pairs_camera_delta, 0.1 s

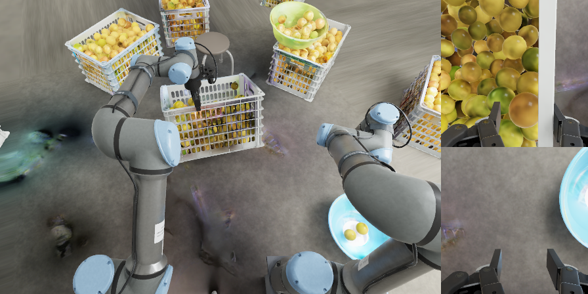R 524 28 1094, 3 43 90, 35 84 -41, 49. L -109 -195 1232, 10 64 76, 23 73 -65, 52. Camera 1331, 1 -54 -84

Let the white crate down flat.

R: position x=-3 y=-12 z=-4 rotation rx=+0.1 ry=+0.0 rz=+0.5 grip=+1 | L: position x=-1 y=-5 z=+0 rotation rx=+0.7 ry=-0.1 rz=+0.0 grip=-1
